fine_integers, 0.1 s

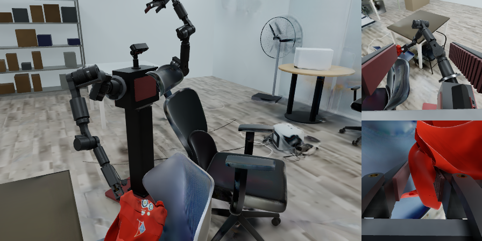R 598 -801 622, 73 -18 -66, 44 -61 65, 32. L 106 -15 1453, 15 -87 -47, -99 -16 -1, 74. Camera 1330 -1475 1393, -53 78 -34, 83 56 0
59850,-80094,62222,22804,9866,8882,3202,10642,-1482,145261,17011,-14550,10407,7403

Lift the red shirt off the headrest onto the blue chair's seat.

59800,-80166,60993,22794,9998,8758,2190,10697,-1679,145005,17050,-14607,10315,7454
